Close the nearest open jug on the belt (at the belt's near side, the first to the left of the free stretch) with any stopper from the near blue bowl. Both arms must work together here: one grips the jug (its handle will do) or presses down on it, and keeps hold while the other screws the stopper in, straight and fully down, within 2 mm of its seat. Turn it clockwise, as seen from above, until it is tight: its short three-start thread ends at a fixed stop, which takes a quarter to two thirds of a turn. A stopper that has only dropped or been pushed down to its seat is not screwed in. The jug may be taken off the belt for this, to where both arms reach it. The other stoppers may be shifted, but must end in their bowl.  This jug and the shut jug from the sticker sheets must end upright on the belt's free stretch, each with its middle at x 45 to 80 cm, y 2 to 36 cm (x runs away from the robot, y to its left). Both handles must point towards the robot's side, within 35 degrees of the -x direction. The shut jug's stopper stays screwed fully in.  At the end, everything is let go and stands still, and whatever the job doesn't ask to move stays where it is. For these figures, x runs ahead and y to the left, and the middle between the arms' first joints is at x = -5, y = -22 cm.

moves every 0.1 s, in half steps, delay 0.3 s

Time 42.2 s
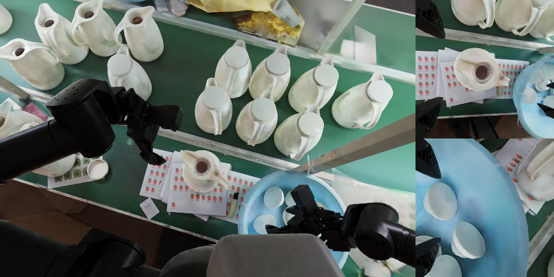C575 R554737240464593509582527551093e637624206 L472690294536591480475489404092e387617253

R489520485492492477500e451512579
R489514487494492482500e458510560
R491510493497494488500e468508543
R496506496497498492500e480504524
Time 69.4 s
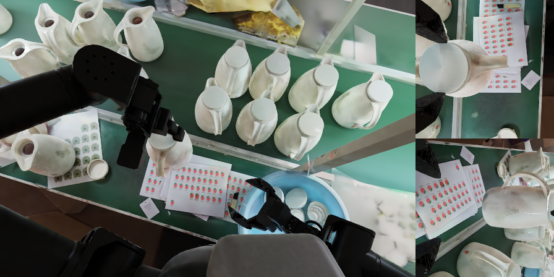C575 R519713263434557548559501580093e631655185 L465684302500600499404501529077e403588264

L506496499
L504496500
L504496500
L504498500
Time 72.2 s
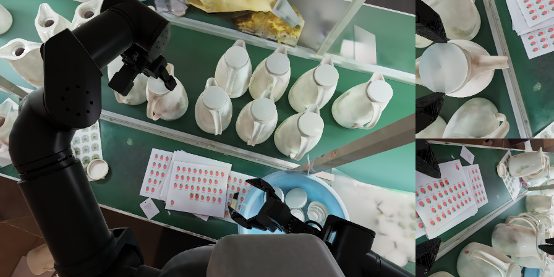C575 R519713263434557548559501580093e631655185 L458702353503600505417500556077e440595288

L501508512496508504490e531524509
L505506510496506502490e523518506
L501502508e515512505
L496502504e506504501
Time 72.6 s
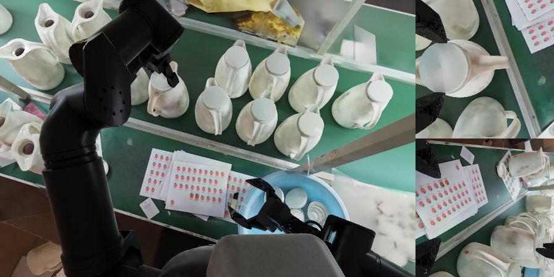C575 R519713263434557548559501580093e631655185 L460704357501600501422500562077e448600291

hold
L494498503
L492498503
L494498503
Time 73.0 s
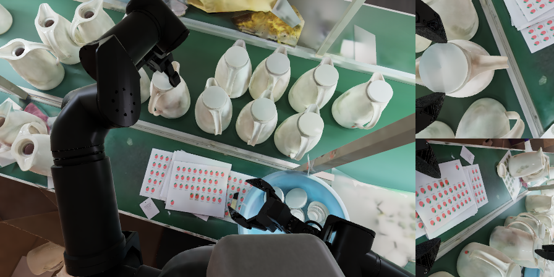C575 R519713263434557548559501580093e631655185 L462705357501600500423501563077e451603292

L496498502
L498498502
hold
hold
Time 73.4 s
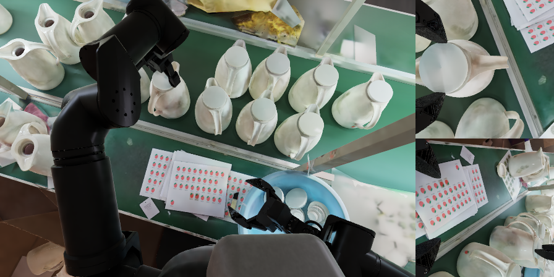C575 R519713263434557548559501580093e631655185 L461705357500600500423500563077e451603292

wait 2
L498508502
L498516502
L500524498
L500526496
L502524498
L502522500
L502518500
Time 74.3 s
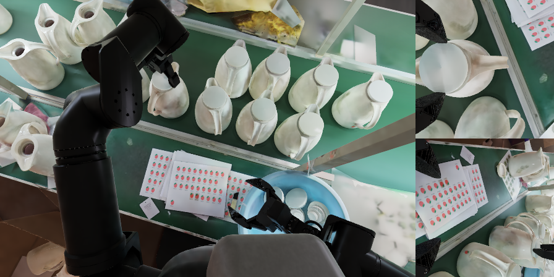C575 R519713263434557548559501580093e631655185 L460708358500600500423499564077e451604292

L504514498
L504512498
L504510498
L504510496500500498517
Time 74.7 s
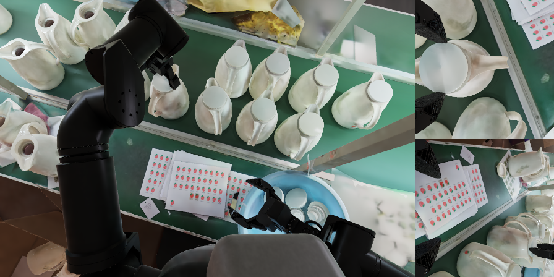C575 R519713263434557548559501580093e631655185 L460711358500600500423500563077e451607293

L503510494500500498517
L503508494498500498514
L504504496498500498507
L502484496
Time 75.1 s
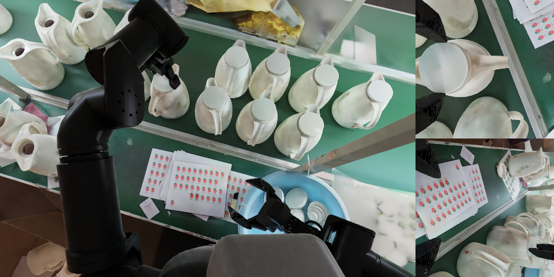C575 R519713263434557548559501580093e631655185 L460712359500600501423499563082e451607293

L499466492
L500442498
L498430498
L498436498
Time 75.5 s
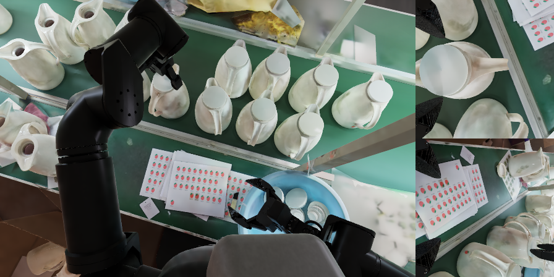C575 R519713263434557548559501580093e631655185 L461710358501600501423500564093e451605292

L500446498
L500472496
L500492498
L500504496
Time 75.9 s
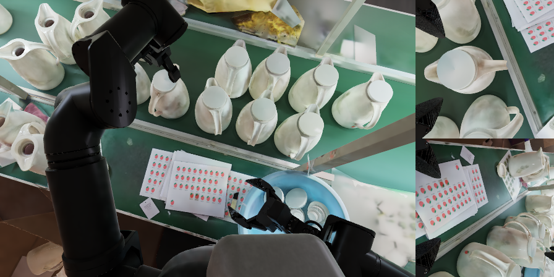C575 R519713263434557548559501580093e631655185 L461697358501600501423500563093e450599291

L500504496
L500504496
L500504496
hold
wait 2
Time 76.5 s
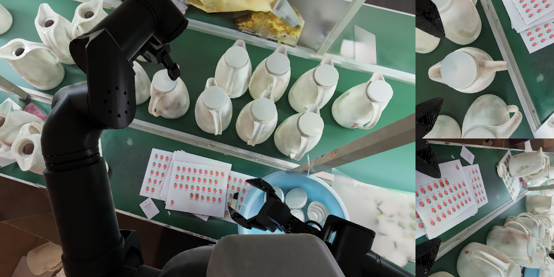C575 R519713263434557548559501580093e631655185 L461694358501600501423500564093e450597290

hold
hold
hold
hold
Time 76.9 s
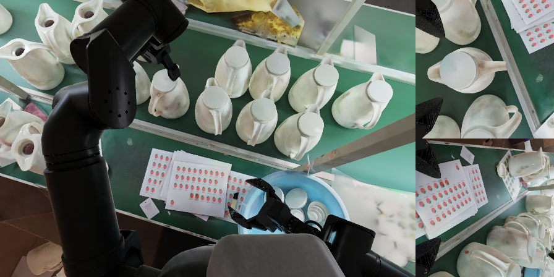C575 R519713263434557548559501580093e631655185 L461695358501600500423500563093e450597290

hold
hold
hold
hold
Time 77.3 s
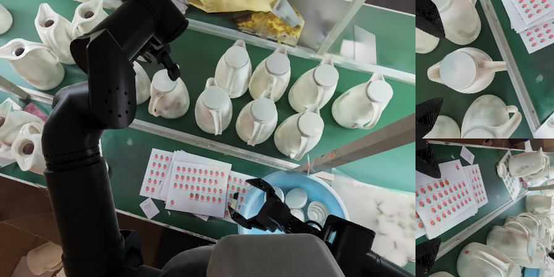C575 R519713263434557548559501580093e631655185 L461695358501600500423500563093e450597290

hold
hold
hold
hold
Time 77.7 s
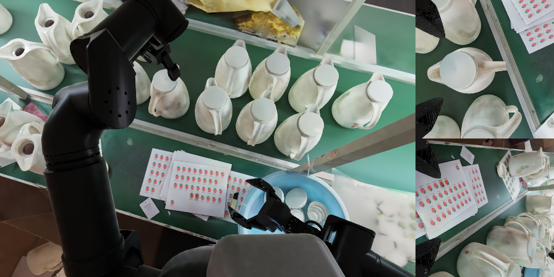C575 R519713263434557548559501580093e631655185 L461695358501600500423500563093e450597290

done
